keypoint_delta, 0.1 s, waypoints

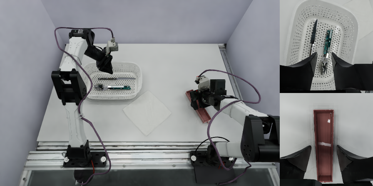R 325 823 411, -20 81 56, 93 -1 36, 67. L -157 707 557, 72 69 0, 21 -22 -95, 38. Camera 856, 0 87 50, 100 0 0

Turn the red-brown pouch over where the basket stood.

R501512501494499500502500504 L519493492528463504521478508
